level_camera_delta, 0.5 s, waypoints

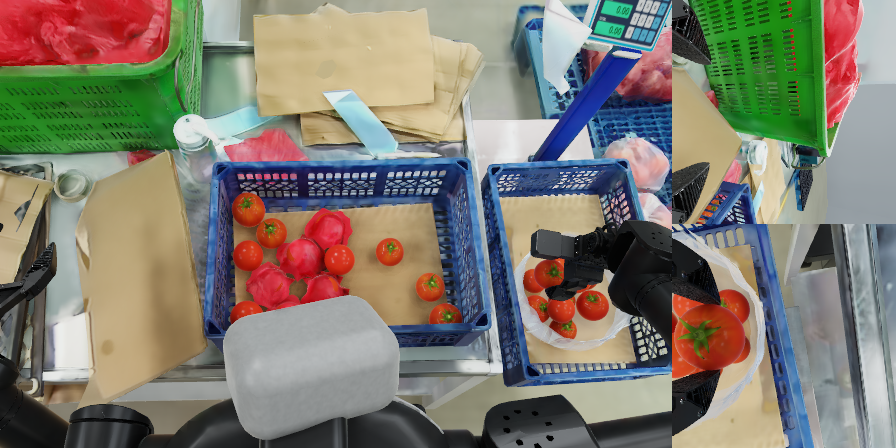R 461 1199 382, -13 98 12, 15 -10 98, 64. L -487 888 356, 33 26 91, 94 -1 -34, 92. Camera 1397, 1 92 38, 100 -1 0

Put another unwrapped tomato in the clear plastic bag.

R503559501495496499497
